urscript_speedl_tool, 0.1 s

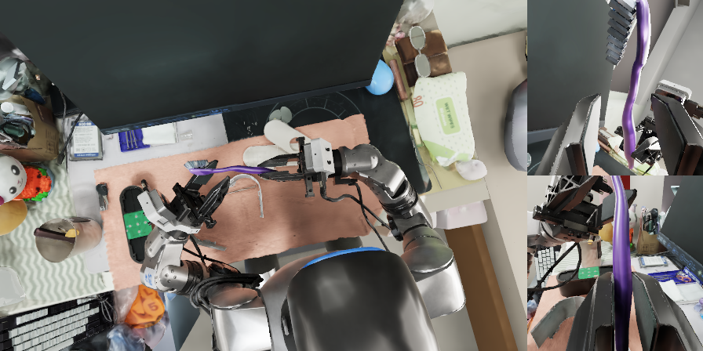R -1 522 53, -100 -1 -10, -10 6 99, 12. L -72 471 42, 61 -37 70, 54 -44 -71, 35. Camera 743, 0 100 8, 100 0 0

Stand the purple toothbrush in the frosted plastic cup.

speedl(in_tool([0.000, 0.000, 0.000, 0.00, 0.00, 0.00]), a=5) # right
rq_move(255) # right
speedl(in_tool([0.007, 0.008, 0.015, -0.01, 0.00, 0.10]), a=5) # left
rq_move(143) # left
